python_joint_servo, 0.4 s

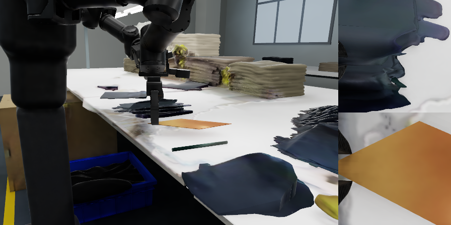R joints 88 -126 -66 -130 -166 -13 -69, 324 -159 46, 0 -1 -100, -42 -91 1, 36. L joints 76 142 59 -108 152 10 58, 485 113 75, 34 0 -94, 0 -100 0, 10. Camera -81 -972 300, 48 84 -24, 87 -49 1
right.servo_j([1.544, -2.202, -1.145, -2.273, -2.895, -0.230, -1.206])
right.gripper.move(0.036)
left.servo_j([1.318, 2.486, 1.022, -1.877, 2.654, 0.173, 1.013])
left.gripper.move(0.010)

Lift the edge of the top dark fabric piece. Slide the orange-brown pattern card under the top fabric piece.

right.servo_j([1.539, -2.172, -1.204, -2.303, -2.920, -0.221, -1.253])
right.gripper.move(0.000)
left.servo_j([1.279, 2.441, 1.025, -1.900, 2.662, 0.213, 1.017])
left.gripper.move(0.000)
